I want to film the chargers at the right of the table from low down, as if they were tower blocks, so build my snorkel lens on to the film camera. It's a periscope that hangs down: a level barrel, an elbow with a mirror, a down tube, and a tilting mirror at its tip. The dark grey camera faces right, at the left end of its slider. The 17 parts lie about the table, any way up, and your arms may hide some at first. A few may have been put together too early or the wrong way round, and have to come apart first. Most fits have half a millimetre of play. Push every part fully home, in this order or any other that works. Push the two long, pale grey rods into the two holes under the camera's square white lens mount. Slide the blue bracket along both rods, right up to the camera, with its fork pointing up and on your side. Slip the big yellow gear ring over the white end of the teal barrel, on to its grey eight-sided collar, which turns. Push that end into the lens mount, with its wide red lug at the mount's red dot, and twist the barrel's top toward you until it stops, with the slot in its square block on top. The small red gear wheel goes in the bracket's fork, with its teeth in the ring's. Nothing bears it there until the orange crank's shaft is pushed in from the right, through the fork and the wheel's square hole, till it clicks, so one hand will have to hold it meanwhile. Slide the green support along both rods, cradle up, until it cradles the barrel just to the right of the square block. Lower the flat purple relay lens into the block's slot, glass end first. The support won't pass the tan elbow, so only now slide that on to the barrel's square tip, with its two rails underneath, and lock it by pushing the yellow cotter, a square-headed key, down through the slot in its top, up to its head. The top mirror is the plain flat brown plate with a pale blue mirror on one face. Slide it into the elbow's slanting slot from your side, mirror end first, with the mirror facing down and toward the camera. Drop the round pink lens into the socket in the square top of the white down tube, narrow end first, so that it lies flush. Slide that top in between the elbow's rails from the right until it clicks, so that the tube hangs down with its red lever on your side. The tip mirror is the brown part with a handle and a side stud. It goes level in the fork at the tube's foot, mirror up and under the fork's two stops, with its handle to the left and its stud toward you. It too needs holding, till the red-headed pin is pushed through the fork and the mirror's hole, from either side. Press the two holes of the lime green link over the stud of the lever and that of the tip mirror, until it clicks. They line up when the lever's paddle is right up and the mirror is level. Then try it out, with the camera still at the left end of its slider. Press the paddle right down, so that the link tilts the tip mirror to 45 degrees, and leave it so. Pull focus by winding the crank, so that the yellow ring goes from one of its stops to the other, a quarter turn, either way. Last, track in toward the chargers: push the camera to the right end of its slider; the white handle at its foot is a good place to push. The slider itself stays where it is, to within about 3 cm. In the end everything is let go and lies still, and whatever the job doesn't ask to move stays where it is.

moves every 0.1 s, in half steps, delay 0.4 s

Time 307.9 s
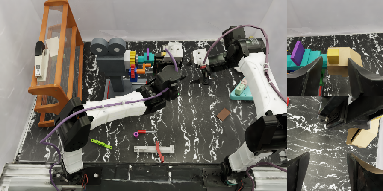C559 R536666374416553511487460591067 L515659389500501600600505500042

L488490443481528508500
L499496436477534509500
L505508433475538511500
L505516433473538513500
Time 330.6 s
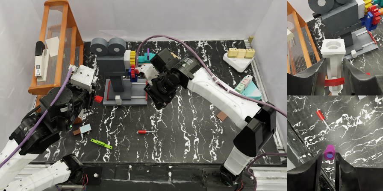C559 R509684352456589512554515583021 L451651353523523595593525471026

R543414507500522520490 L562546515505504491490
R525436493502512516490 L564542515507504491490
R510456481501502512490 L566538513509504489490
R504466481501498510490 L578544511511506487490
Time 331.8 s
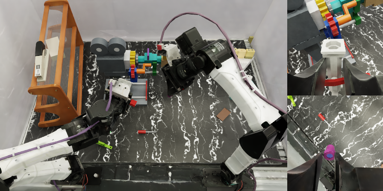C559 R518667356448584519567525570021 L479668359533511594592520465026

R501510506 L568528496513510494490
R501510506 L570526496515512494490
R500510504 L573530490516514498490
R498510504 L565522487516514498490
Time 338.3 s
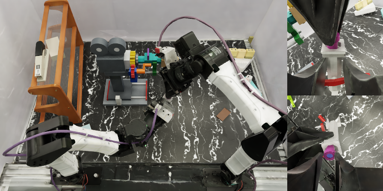C559 R517671356449584519567525570021 L515680355555493583580532450026

R502506498 L504486498501502494490
R502506498 L504486498501502494490
R500506498 L504486498503502494490
R500506498 L502486498501502494490
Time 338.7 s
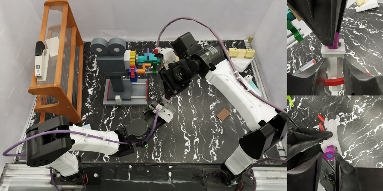C559 R516673356450585517567525570021 L514682355554495584580534450026

R506500501503496506490 L504488498501502494490
R511494505506494513490 L504486498501502494490
R508494503506494513490 L504486498503502494490
R508488501505494511490 L504482500503502492490
R504486500507494505490 L504484500503502492490
R506482501509496505490 L500494502
R506482501508496503490 L500494502
R506482501508496503490 L500494502
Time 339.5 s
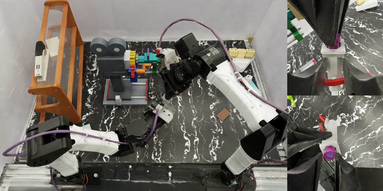C559 R516674356447583516566529570021 L515681355555495584580534450026

R506484501508498503490 L500496502
R506486501506500503490
R504490502
R504496502 L498506500
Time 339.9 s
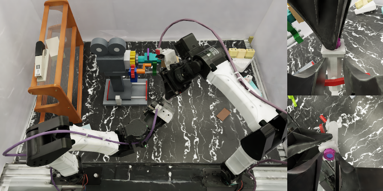C559 R516674356446583515564529571021 L515681355555494583580533450026

R504502504 L498512502497498506490
R502504504 L498512502497498506490
R502504504 L498512502497498506490
R502504504 L498512502499498506490
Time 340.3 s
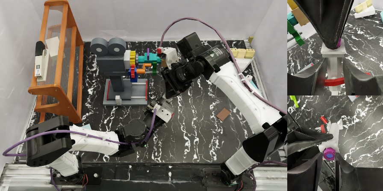C559 R516672356444581517563529572021 L515679355555491583581530450026

R502502504 L498512502499498506490
R502502502 L498510502499498506490
R502502502 L498510502499498506490
L498510500499498506490
L498508500
L498508500
L498508500
L498506500
L498506500
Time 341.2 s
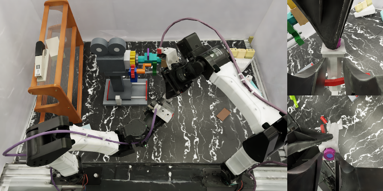C559 R517672356444581517563529572022 L515679355555492583581531450026

L498506500
L498506500
R500498500500500500526 L498506500
R500498500500500500526 L498506500
R500498500500500500524 L498506500
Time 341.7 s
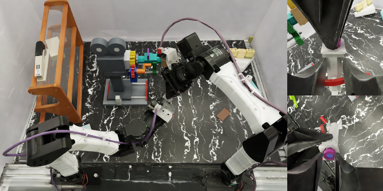C559 R517672356444581517563529572022 L515679355555492583581531450026

R496498496 L500506498
R501484494 L500506498
R507472493 L500504498
R517448492 L500504498
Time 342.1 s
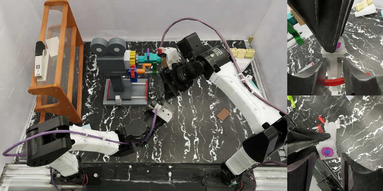C559 R517673357445582518564527572044 L515679355555492583581532450026

R523430491 L500504498
R517446490498494502500
R508476485494492501500
R500502482490492501500
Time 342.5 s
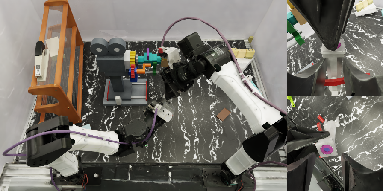C559 R519671357446582519565527571046 L515679355555492583581532450026

R494508485490492501500
R491504491492492503500
R491502491492494503500
R491502495494494503500
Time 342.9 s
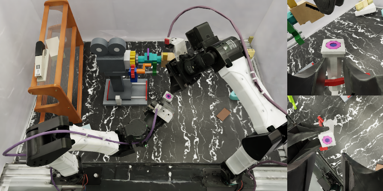C559 R522663357446581522566525571046 L515679355555492583581532450026

R494496497
R496490498
R498492500
R498496500
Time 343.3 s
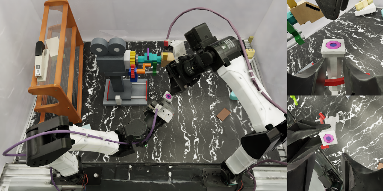C559 R522664356446582518565527571046 L515679355555492583580532450026

hold
hold
R524500519500510500500
R549498539500520500500
